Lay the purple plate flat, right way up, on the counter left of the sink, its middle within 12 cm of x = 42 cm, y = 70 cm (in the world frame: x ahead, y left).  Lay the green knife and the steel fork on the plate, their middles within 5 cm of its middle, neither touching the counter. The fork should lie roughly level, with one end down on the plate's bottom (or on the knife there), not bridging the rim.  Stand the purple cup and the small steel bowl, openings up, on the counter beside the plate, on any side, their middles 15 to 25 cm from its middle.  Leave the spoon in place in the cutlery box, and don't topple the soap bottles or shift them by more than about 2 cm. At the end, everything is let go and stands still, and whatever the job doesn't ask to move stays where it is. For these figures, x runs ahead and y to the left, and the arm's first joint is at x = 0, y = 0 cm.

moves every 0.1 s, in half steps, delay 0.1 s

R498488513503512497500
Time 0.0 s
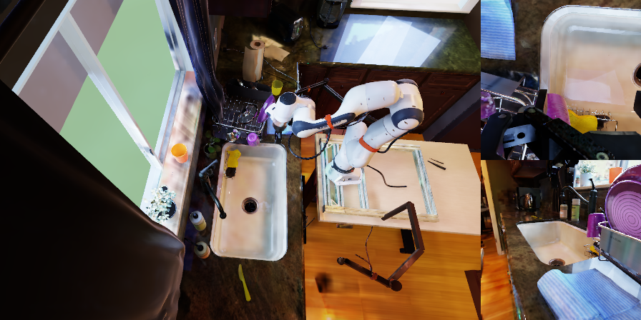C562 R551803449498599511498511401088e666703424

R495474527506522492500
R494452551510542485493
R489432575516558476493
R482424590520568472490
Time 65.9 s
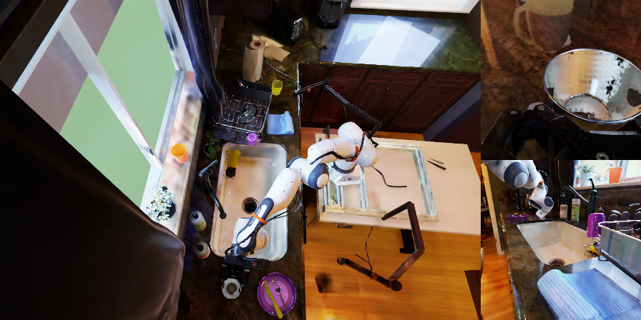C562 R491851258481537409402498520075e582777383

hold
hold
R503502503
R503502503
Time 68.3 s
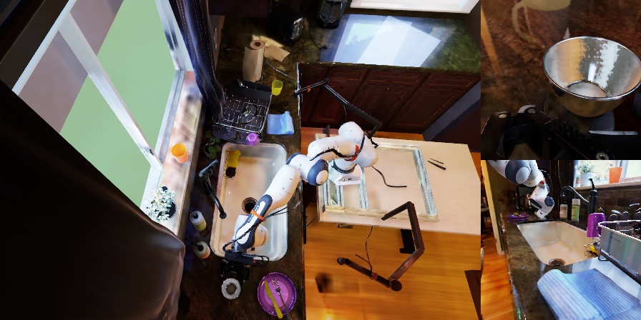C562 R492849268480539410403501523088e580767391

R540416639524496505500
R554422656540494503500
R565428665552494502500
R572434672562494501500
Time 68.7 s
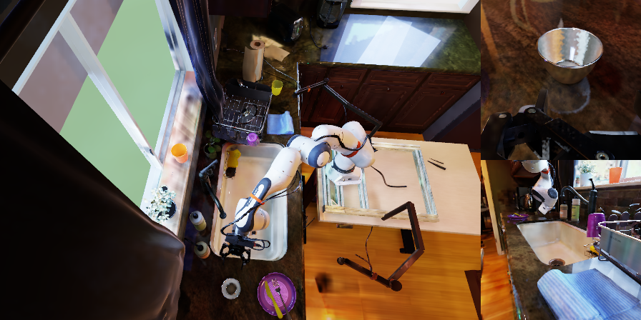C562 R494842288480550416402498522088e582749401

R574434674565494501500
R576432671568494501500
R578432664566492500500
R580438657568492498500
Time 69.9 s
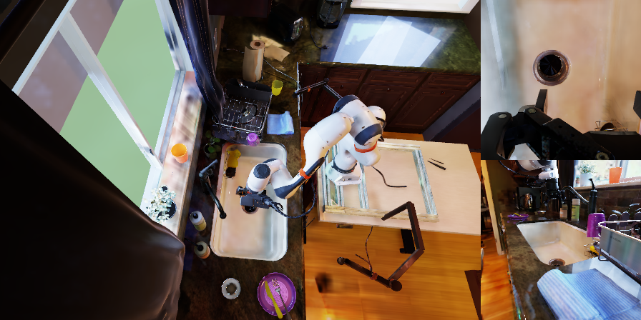C562 R516829375490599510401489509088e619710410

R514484603581478497500
R506488598581478497500
R499490593582476496500
R490498588582476493500
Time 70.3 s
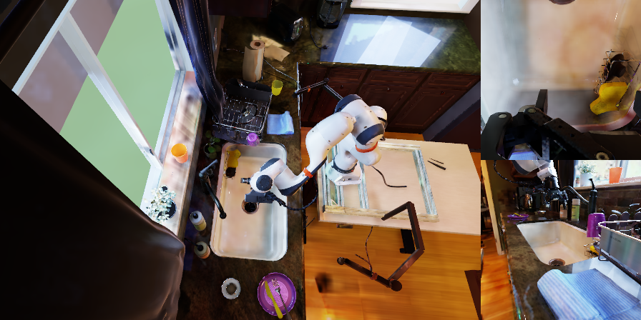C562 R522828399494587549400493501088e619710408

R485504585582476493500
R479510579584476491500
R473512576584476491500
R471516570584474491500
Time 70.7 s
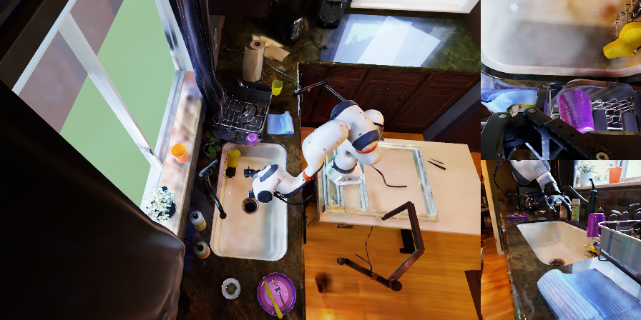C562 R526830420497561579400500496088e614714402

R466518566584474489500
R464522563582474487500
R462524559582474487500
R458526546577476487500
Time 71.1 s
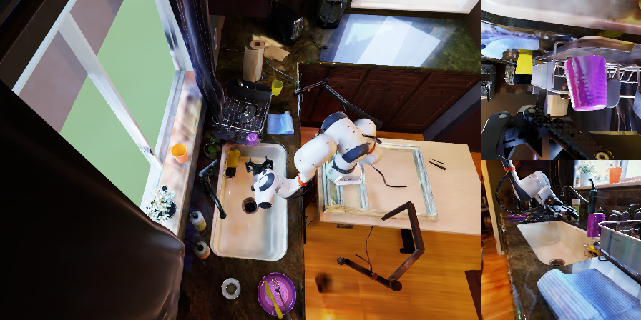C562 R529832441496519598401511494088e605726393

R456528535569476488500
R450526509557478490500
R445522492544478491500
R444518468527480493500
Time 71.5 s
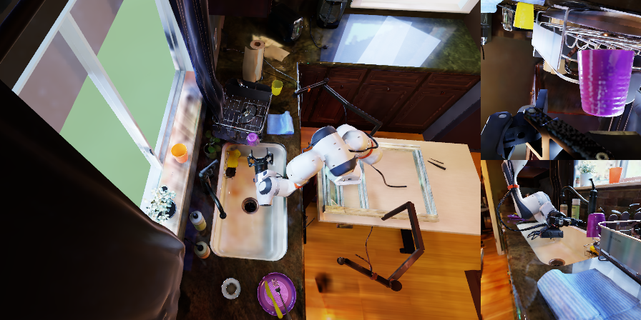C562 R530834451494494600402517495088e598735386

R443514452514482495500
R443512444507484496500
R446510441501484496500
R449512444501484496500
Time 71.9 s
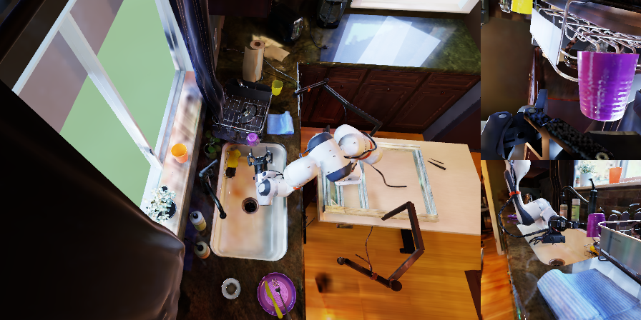C562 R529834452493488599402517495088e596740383

R450514445500484494500
R460516453502486493500
R472516466500492494500
R486512483501496496500
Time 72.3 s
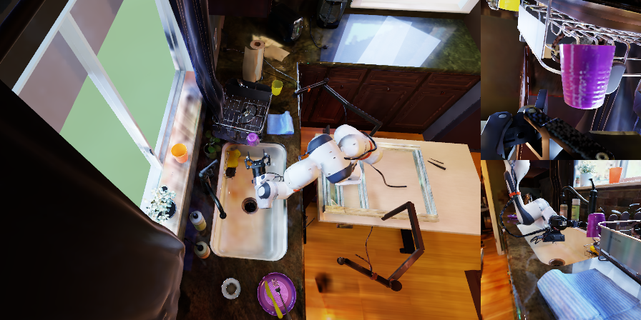C562 R524835446486488598402519488088e596741382

R494504497
R499498504
R501496507
R503496506
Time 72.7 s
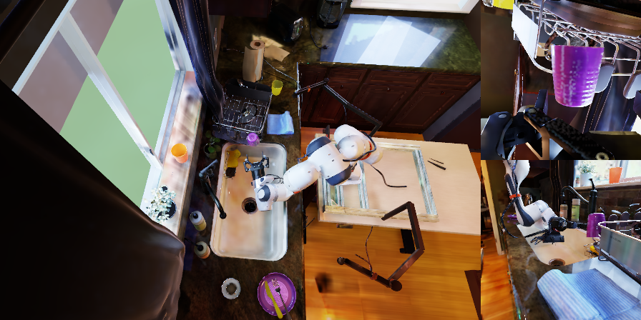C562 R523836445485487598403520488088e596743381

R503498506
R501498504
R501498504
hold
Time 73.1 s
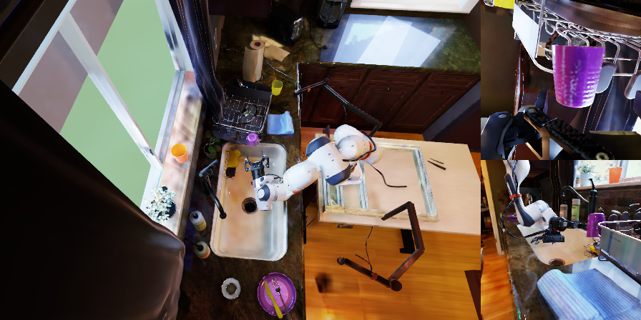C562 R523836445486487598403520488088e596743381

hold
hold
hold
hold
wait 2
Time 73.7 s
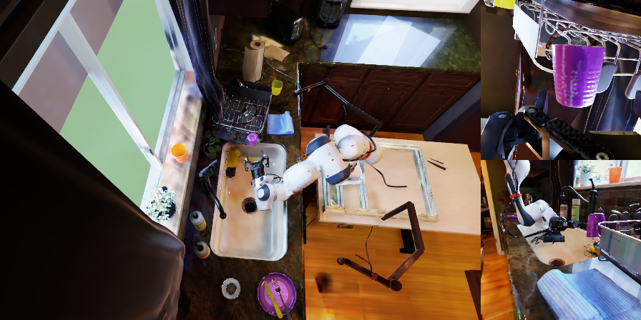C562 R523836445486487598403520489088e595743382

hold
R503502500
R503502500
R504502521499500501500
R504500544499500504500
R500498564498498507500
R497498575498498510500
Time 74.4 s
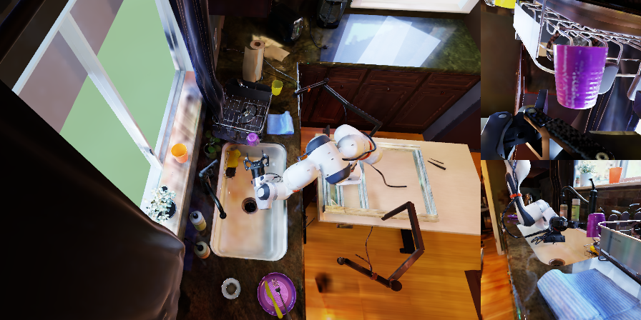C562 R523835449486486598403520489088e595742383

R496498573497498508500
R495498566497498508500
R493498559497498506500
R491496556497498506500
